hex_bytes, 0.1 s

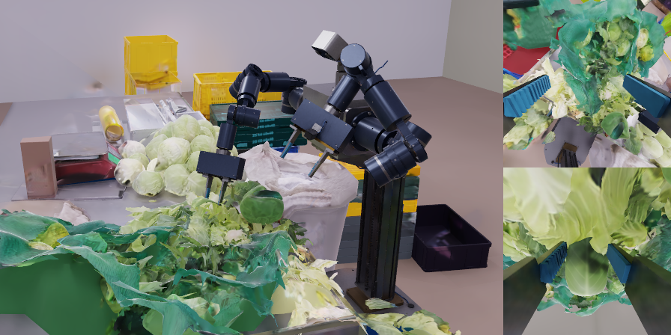R -130 730 1673, -20 90 -38, 87 -1 -49, 48. L 126 488 1369, -54 82 -20, -73 -35 58, 92. Camera 880, 0 34 94, 100 0 0

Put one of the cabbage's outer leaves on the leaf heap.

82080483180080080082880080080080080080002F
